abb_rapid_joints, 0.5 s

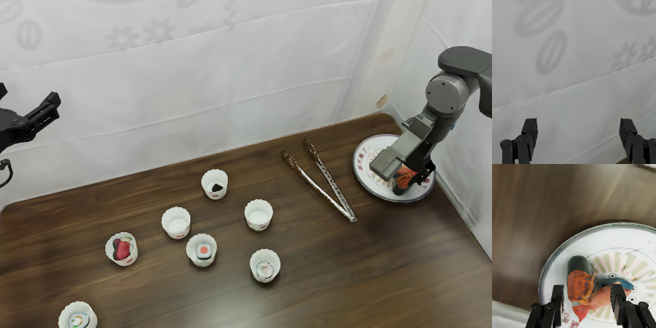R joints 113 59 -131 -83 13 -4 69, 427 -402 92, 0 0 -100, 94 34 0, 42. L joints -37 36 -2 -105 -40 57 -26, 574 212 416, 82 -56 -14, -56 -83 0, 72. Camera 123 74 801, 52 -20 -83, -36 -93 0
T_ROB_R: MoveAbsJ [113.1,58.6,-131.5,-83.1,13.3,-3.7,69.2], vmax, fine, tool0;
T_ROB_R: g_MoveTo 41.5;
T_ROB_L: MoveAbsJ [-36.9,35.8,-2.0,-105.3,-39.5,57.0,-26.0], vmax, fine, tool0;
T_ROB_L: g_MoveTo 72.4;

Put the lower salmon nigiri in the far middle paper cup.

T_ROB_R: MoveAbsJ [112.7,58.8,-131.8,-80.4,12.9,-7.0,69.3], vmax, fine, tool0;
T_ROB_R: g_MoveTo 40.2;
